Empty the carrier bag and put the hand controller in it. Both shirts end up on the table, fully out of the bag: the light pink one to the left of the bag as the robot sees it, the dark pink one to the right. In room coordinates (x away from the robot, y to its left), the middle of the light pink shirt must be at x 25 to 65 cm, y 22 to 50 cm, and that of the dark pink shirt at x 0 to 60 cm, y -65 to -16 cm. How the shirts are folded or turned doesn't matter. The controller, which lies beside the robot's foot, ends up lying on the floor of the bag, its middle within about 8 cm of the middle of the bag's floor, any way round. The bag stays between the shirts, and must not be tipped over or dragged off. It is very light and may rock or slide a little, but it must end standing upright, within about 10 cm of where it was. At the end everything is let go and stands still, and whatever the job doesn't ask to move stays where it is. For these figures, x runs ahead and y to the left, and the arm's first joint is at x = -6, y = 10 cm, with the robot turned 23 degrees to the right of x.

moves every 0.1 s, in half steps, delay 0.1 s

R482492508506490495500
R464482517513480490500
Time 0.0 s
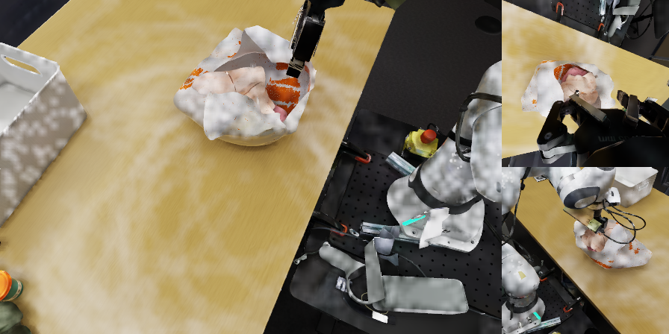C563 R520608357477595477484473405088e638528315

R440474527521470484500
R424468535525464478500
R414470539526460475500
R413476542525458473500
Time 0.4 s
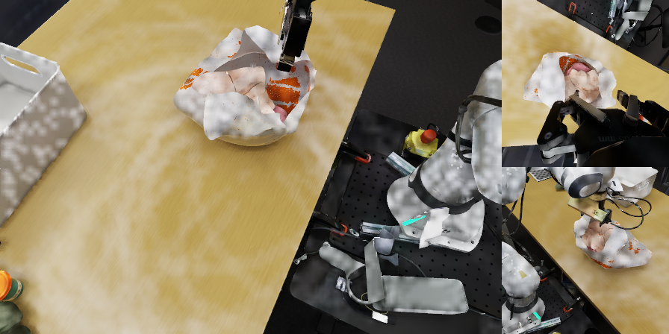C563 R513604360486598486496485401088e629525318

R416480543525458473500
R421482543525460473500
R424486541525460473500
R430490539526460475500
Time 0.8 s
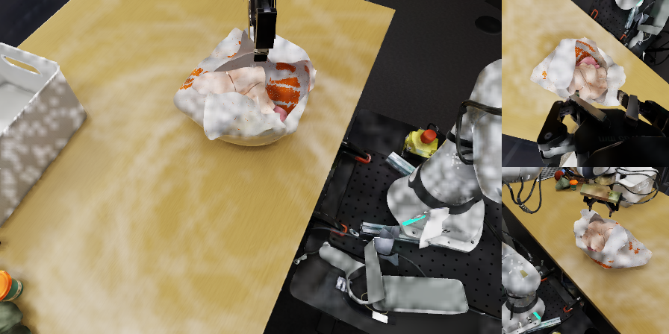C563 R502603366499600497515497401088e613521322

R438508537522464477500
R444524536520468480500
R463544530513478485500
R478552525507488490500
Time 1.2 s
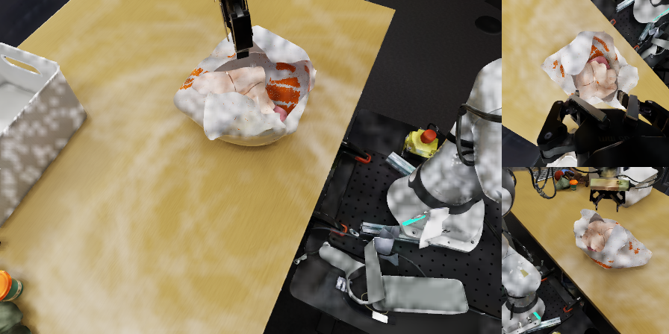C563 R494607370509599508530505405088e601521325

R488550521505494496500
R493540519504496500500
R499534516
R502528514
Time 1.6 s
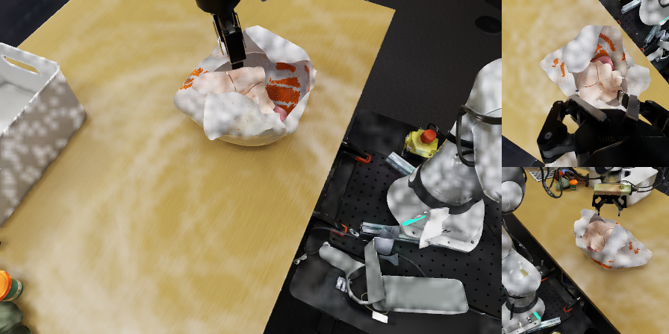C563 R492614371511599509532505405088e596521326

R504524514
R504522514
R502520514
R502520514
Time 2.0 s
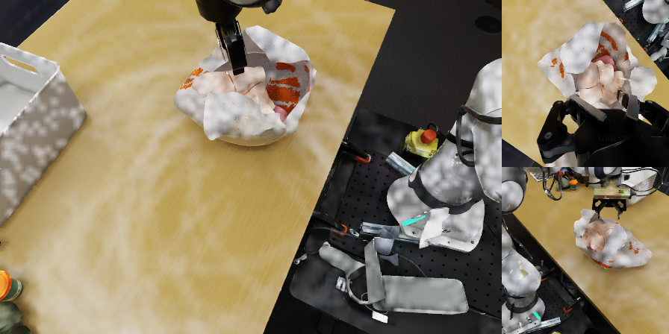C563 R493618371510599509532505405088e596521327

R502520514
R500516515
R500510513
R500504513
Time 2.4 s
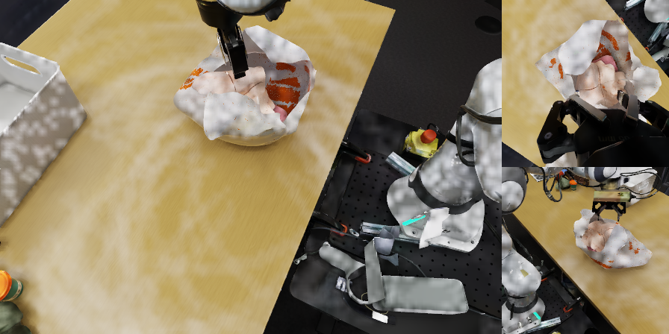C563 R493620371511599509532505405088e595521327

R500502513
R500500513
R500500513
R500502511
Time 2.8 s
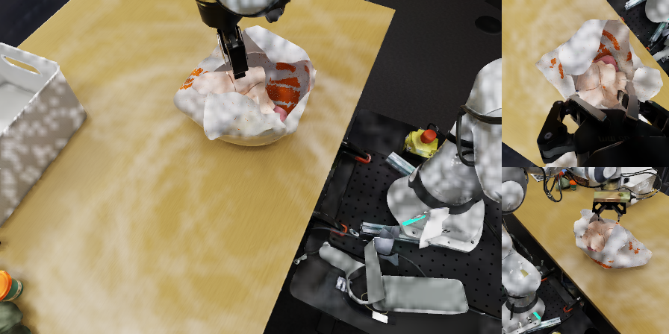C563 R493620372510599509532506405088e595521327

R501502506
hold
hold
hold
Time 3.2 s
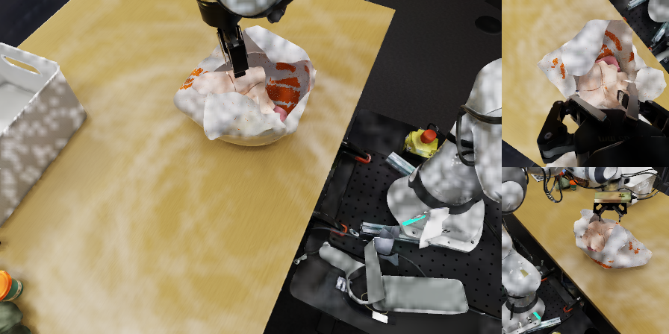C563 R493621373510599510533506406088e595521327

hold
R500520500
R501544502499498498500
R501566502
R500580504
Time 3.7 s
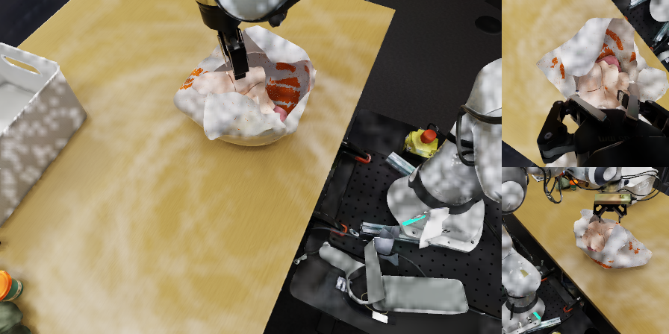C563 R493624373509599510533506406088e594521327

R500578504
R501570506
R502544504
R502534504
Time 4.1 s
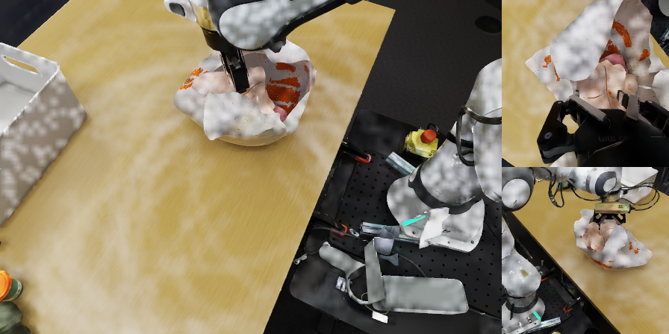C563 R494636373510599510534506406088e590522328

R502528504
R502528505
R502522504
R502522504
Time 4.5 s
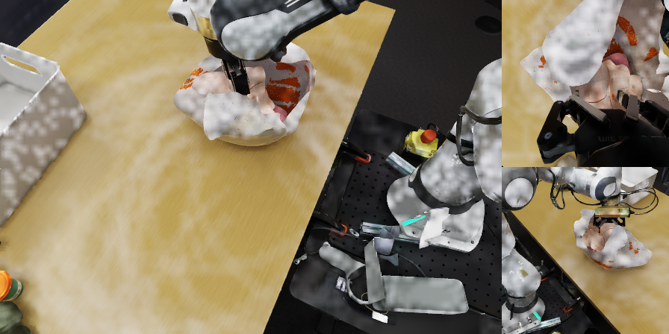C563 R494639374510599510534506406088e589522329

R502520504
R502520504
R502522504
R502522504
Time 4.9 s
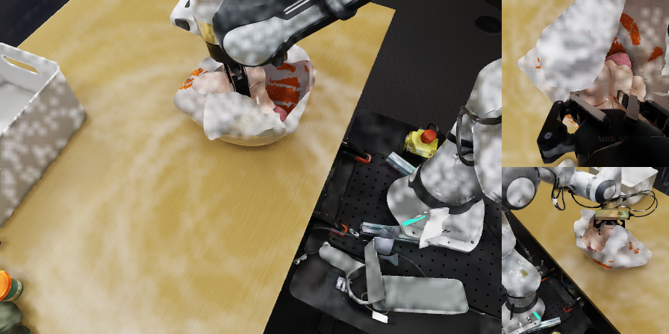C563 R494642374510599510534506406088e588522329

R502520504
R502514504500500500460
R501510502500500500460
R503508501500500500460
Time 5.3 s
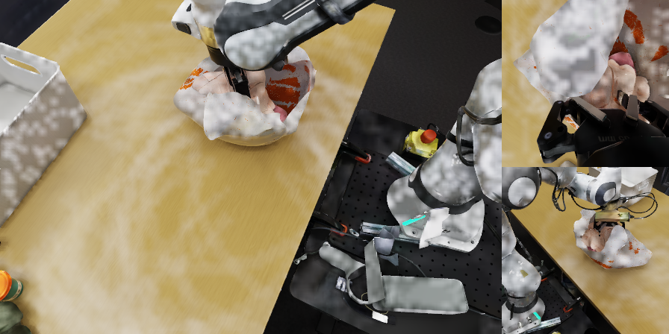C563 R494643375509599510534506406072e587523330

R506510499499502498460
R512516497498502496460
R513518494497504497460
R514520492497502497460
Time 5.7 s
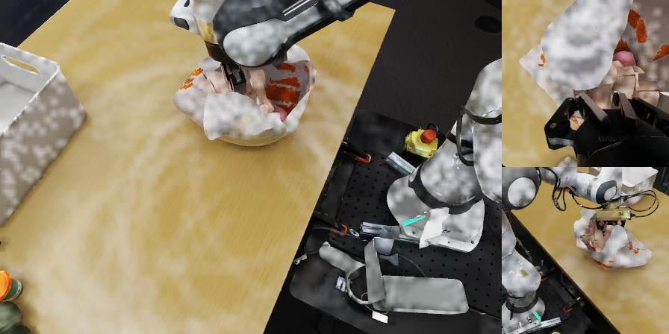C563 R493642376508599511535507407056e587523330

R516522491496502495460
R516522491496504495460
R516522491496504495460
R516522491496504495460
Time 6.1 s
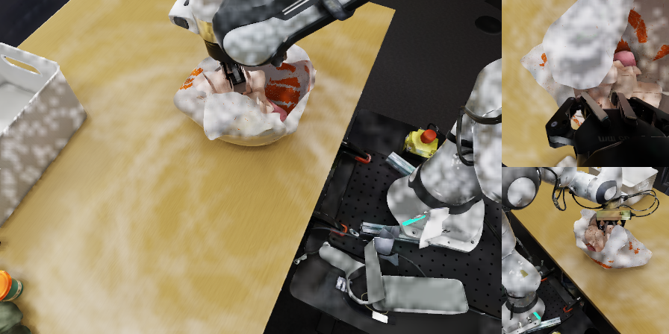C563 R493641376508599511535507407053e587523329

R516522491496504495490
R516522491496504495490
R516522491496504495490
R516522491496504495490
R516522491496504495490
R516522491496504495490
R516522491496504495490
R516522491496504495490
R516522491496504495490
R516522491496504495490
R516522491496504495490
R516522491496504495490
R518498487496498495490
R521474484496494495490
R528446479495484494490
R532420474495476494490
R527420472495466494490
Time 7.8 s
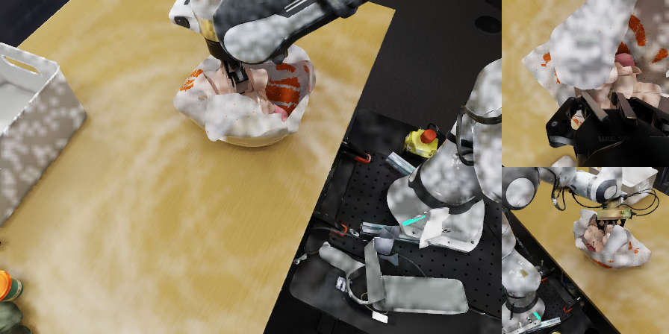C563 R494639375509599510541506409052e590522329

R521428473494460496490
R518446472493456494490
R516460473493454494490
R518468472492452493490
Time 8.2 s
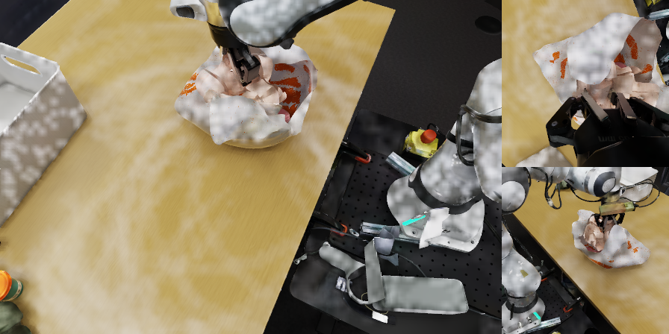C563 R496631374509599511561503421050e595521327

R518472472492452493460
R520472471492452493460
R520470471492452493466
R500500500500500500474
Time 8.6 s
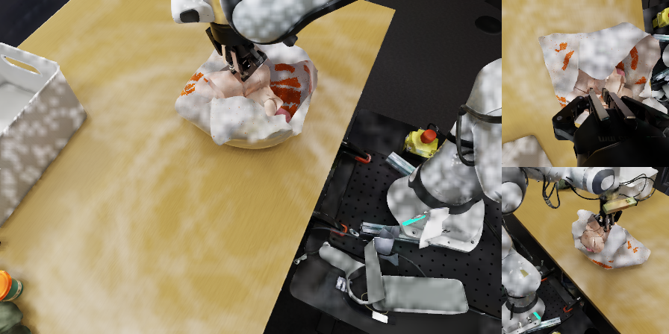C563 R497629372509599511579499439018e596521327

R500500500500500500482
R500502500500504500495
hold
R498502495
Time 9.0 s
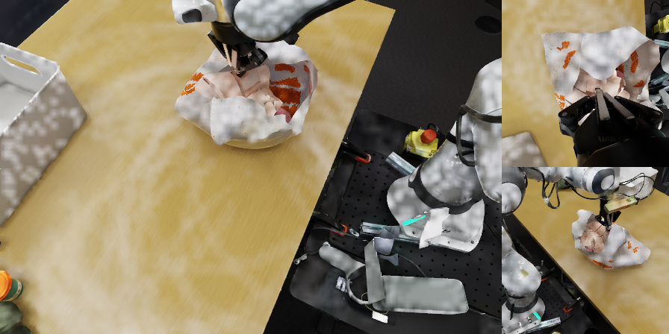C563 R497629373509599511579499439000e597521327

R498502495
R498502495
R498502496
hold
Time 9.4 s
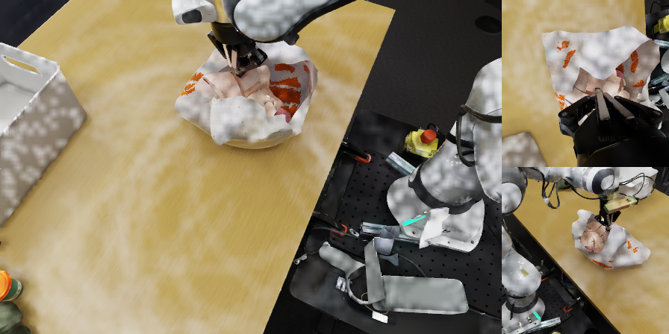C563 R497629372509599510579499439000e597521327

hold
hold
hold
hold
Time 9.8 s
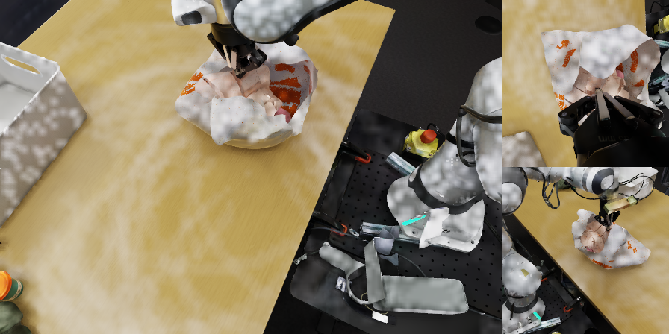C563 R497629372509599510579499439000e597521327

hold
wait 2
R495492498503516501540
R492484497503532503540
R488478497504544505540
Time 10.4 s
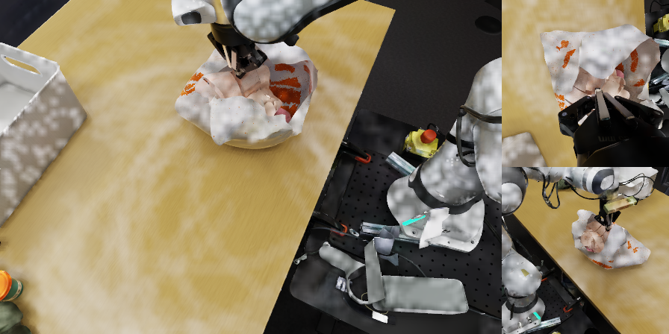C563 R497629372509599510576500435013e597521327

R487474495504550505540
R486470493503552503540
R488470492503552503540
R487470491503552501538
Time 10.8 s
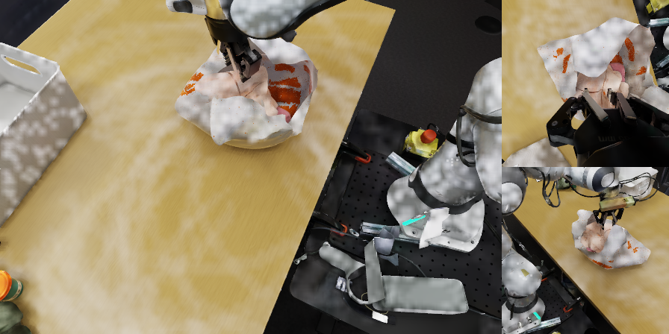C563 R495626372508599511557505418063e596521327

R487470491503554501525
R492478493500538500513
R495486494499524498500
R498492496499512498500
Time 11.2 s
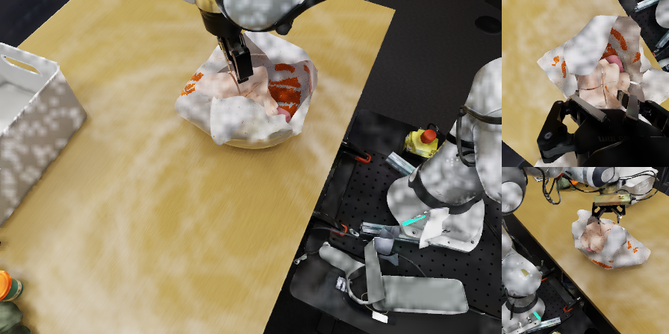C563 R493623372508599511539507408088e596521327

R498494496497508497500
R498494496497506497500
R498494496
R498496496
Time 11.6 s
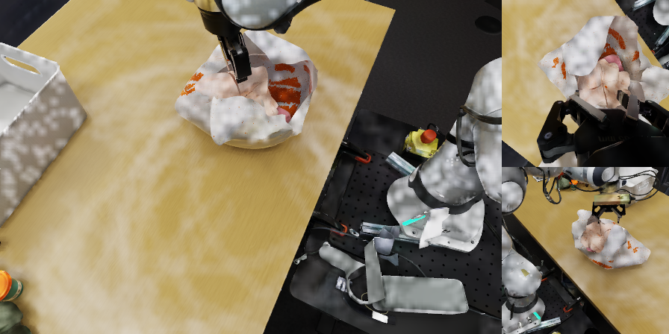C563 R494623372509599511537507408088e596521327

R498498495
R498500496
hold
hold
